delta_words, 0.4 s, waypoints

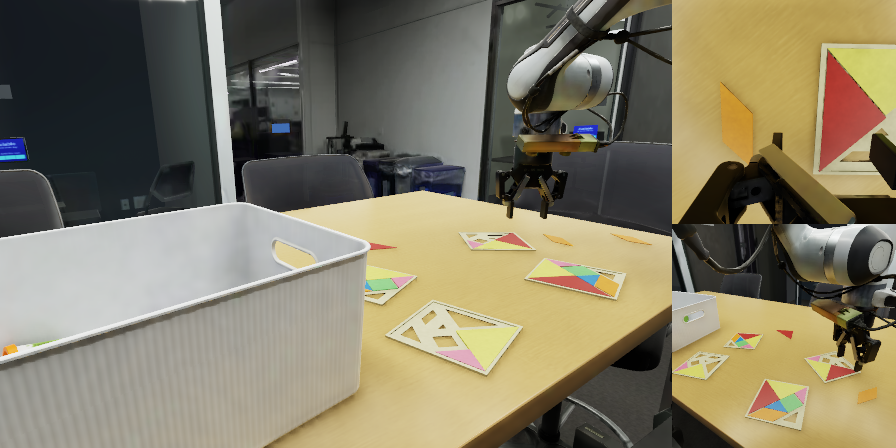R 417 213 848, -1 100 -1, -100 -1 8, 68. Camera 273, 0 26 97, 100 2 0

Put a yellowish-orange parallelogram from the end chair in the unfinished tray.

R right 178 down 15 ccw 2 close 1
